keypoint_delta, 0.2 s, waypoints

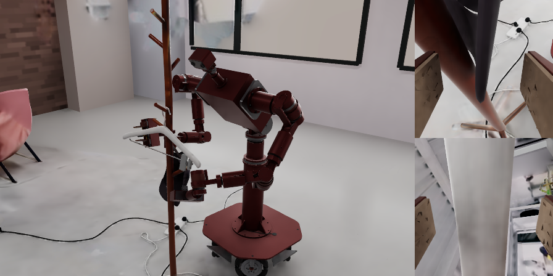R -333 597 1697, -46 -25 -85, 15 92 -36, 57. L -131 903 1613, -35 54 77, 94 21 28, 42. Base. Camera 1600, 0 34 94, 100 0 0

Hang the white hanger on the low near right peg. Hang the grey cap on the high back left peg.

R499497497501503499499494502 L497500503497500499505502503 B500500500
